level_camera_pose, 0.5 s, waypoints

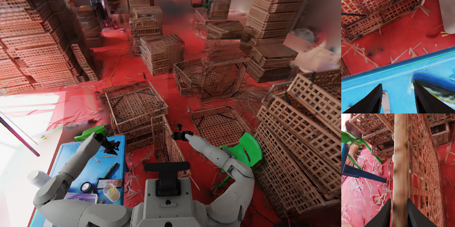R 8 1120 805, -58 66 48, 81 50 30, 19. L -448 1123 653, 46 89 -5, -11 0 -99, 39. Camera 1486, -1 72 69, 100 1 0
R502780451442566548581550530019 L388781413546589495489500401039

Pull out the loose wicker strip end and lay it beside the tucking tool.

R501780451441565548580551531000 L433761401552583482461505408040
